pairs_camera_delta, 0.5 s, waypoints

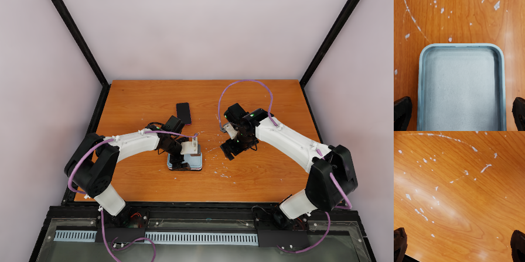R 160 77 816, -6 44 90, 84 -47 28, 87. L -38 119 876, 50 47 73, -1 84 -54, 88. Camera 857, -2 -52 -85

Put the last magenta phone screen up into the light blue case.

R: position x=+0 y=+0 z=+0 rotation rx=-0.1 ry=+0.1 rz=+0.0 grip=+1 | L: position x=-1 y=-15 z=-20 rotation rx=+0.0 ry=-0.4 rz=-0.6 grip=+1
